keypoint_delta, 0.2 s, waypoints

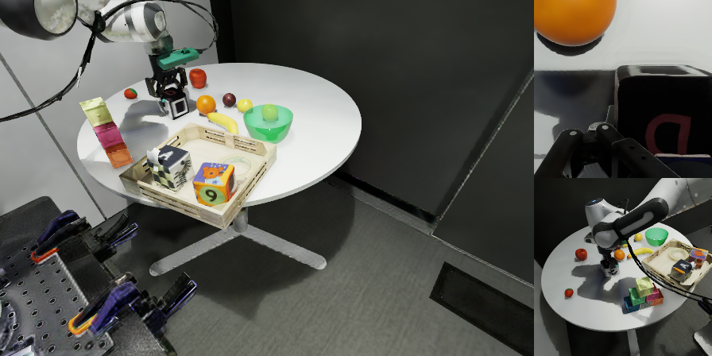R -342 431 896, 0 100 -1, -64 -1 -77, 76. Camera 480, -1 67 75, 100 2 0

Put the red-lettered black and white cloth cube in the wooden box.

R500457500475500469526500531
